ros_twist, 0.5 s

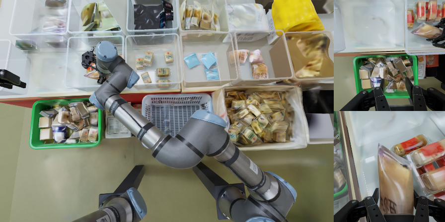R 727 375 24, 9 45 -89, 94 -33 -7, 66. L 588 585 272, 0 0 -100, 0 -100 0, 47. Camera 381 37 728, 17 -4 -98, -6 -100 3

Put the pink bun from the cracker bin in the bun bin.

right_twist: {linear: {x: 0.001, y: -0.055, z: 0.202}, angular: {x: -0.02, y: -0.03, z: 0.06}}
right_gripper: {position: 0.066}
left_twist: {linear: {x: 0.000, y: 0.000, z: 0.000}, angular: {x: 0.00, y: 0.00, z: 0.00}}
left_gripper: {position: 0.047}
